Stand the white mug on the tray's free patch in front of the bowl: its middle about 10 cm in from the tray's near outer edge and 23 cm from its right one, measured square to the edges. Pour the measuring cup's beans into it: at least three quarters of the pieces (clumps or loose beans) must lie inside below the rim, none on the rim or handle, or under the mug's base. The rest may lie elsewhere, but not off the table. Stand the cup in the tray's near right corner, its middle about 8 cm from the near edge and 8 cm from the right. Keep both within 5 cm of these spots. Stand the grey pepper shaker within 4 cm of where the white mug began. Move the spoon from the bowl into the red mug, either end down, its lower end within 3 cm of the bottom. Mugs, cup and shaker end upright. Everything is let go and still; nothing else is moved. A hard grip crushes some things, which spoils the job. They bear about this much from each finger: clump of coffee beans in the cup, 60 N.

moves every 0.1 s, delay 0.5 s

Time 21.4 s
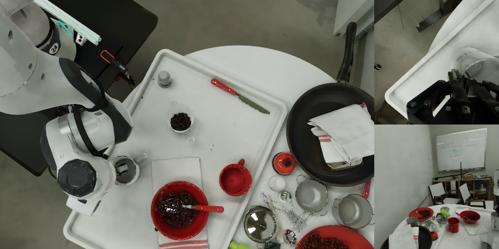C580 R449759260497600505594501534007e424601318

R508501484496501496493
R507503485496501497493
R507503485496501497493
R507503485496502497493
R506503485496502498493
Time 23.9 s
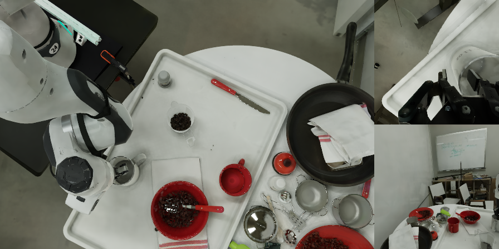C580 R449764259499600501594500533040e426604314

R501476501502500500500
R501456501505499501500
R510437506509499503500
R519425509512498505500
R530437512512499506507
R536456514510499506507
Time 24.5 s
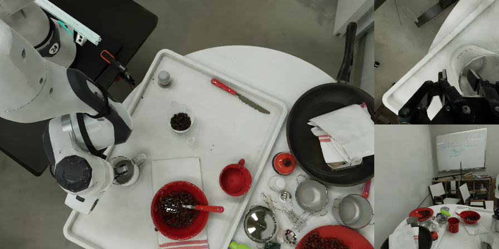C580 R449764259500600500594500534040e425604315

R538475515510500507505
R527491511507501507500
R530501510508501507505
R533508510508501507505
R541512511510501508500
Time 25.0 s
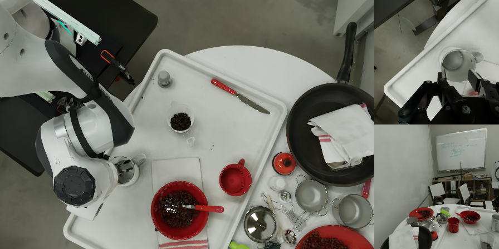C580 R456744262499599512593497537045e418597327

R535513507508502507500
R537516507508502507500
R538518508509502507500
R542520510510502508500
R535518507508502507500
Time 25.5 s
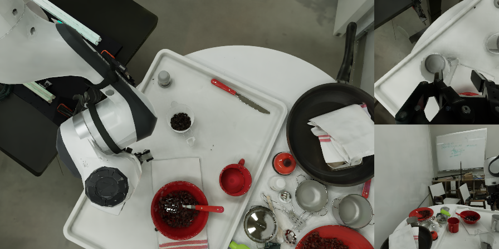C580 R467738269495598520592497539052e420597329

R537519507508502508500
R538520509509502508500
R541520510509501508500
R535519507508501507500
R532519506507502507500
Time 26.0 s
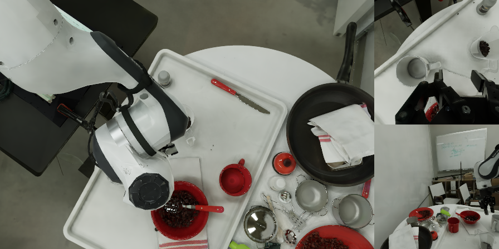C580 R481741275490595530591497541052e429601324

R527518504506502507500
R524516503505502507500
R522514503505502507500
R519513503504503507500
R515512502504503507500
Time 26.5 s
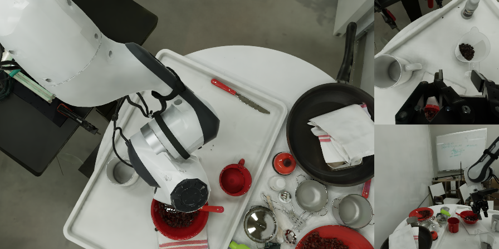C580 R494745280486592538590496542052e438607319

R513512501503503506500
R511512500503502506500
R510512500503502506500
R510511501502503506500
R509511501502503506500
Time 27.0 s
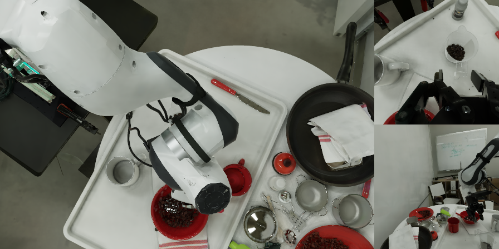C580 R501748283484589543590496543052e444612315

R506510500501503506500
R503509499501503506500
R502509498501503505500
R501508498501503505500
R501508498501503505500
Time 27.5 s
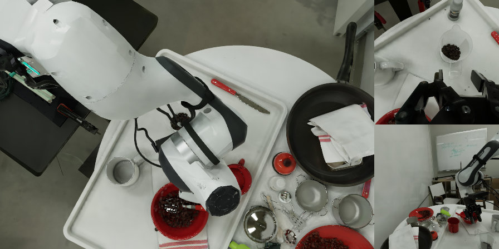C580 R505749284482588545590496543052e446614314

R500508498500502504500
R500506498500501503500
R499504498
R499501498
R498499498
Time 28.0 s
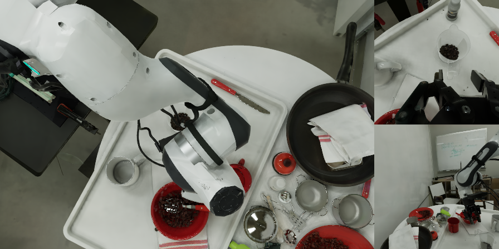C580 R506750284482587546591497542052e447616313

R497498498
R497498498
R497498499
R498498500
R498498501
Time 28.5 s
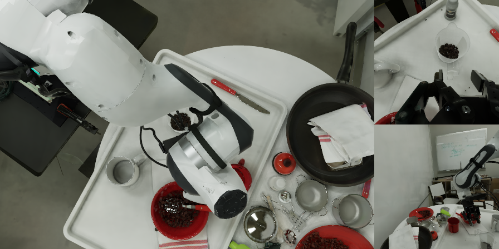C580 R507752284480586547592499540052e449618312

R498498501
R499498501
R499498501
R499498501
R498499501
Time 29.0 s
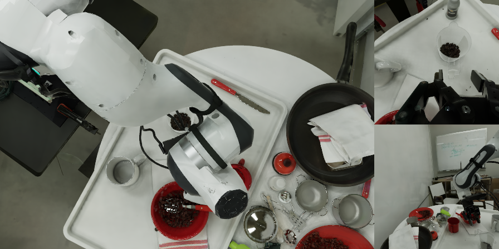C580 R506752284479586546591500541052e449618312

R498499501
R498500501
R498500501
R498501501
R499500501
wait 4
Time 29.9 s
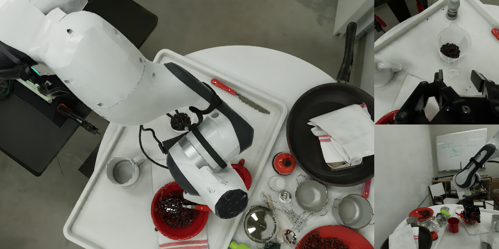C580 R506751284479586546591500541052e449618312

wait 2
R499510504
R497517507
R497522510
R498523510
R500520507
R502518505
R503516504
R504516504
